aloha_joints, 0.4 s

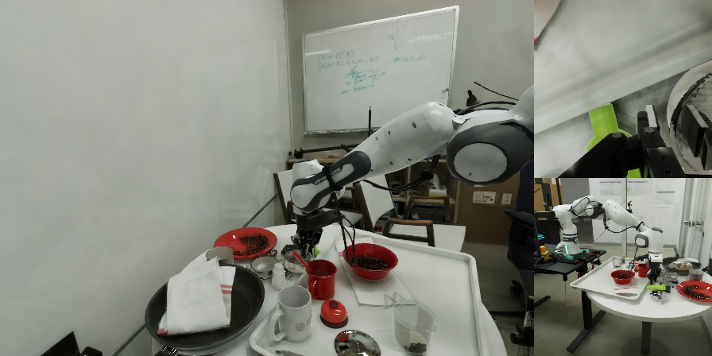R joints -7 74 -11 -51 13 124 8, 758 -167 29, 0 0 -100, 41 91 0, 21. Camera 390 579 527, 56 -79 -24, -83 -56 -7
[-0.116, 1.289, -0.194, -0.885, 0.224, 2.160, 0.144, 0.25]

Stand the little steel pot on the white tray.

[-0.117, 1.289, -0.192, -0.885, 0.224, 2.161, 0.144, 0.00]
